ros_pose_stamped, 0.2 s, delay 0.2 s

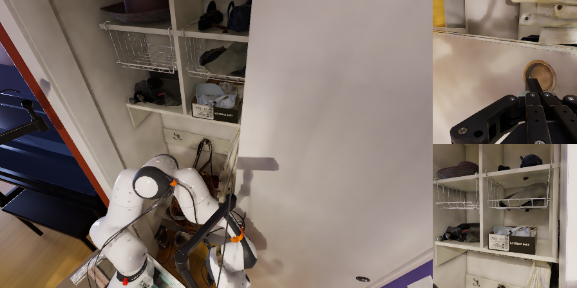R 335 -334 -483, 69 27 -67, 62 25 75, 0. Camera -68 -495 575, 62 42 -66, 57 -82 0
pose: {position: {x: 0.3351, y: -0.3341, z: -0.4827}, orientation: {x: 0.511, y: 0.756, z: 0.338, w: 0.231}}
gripper: {position: 0.0004}

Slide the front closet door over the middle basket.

pose: {position: {x: 0.3772, y: -0.3201, z: -0.4988}, orientation: {x: 0.510, y: 0.758, z: 0.336, w: 0.228}}
gripper: {position: 0.0000}
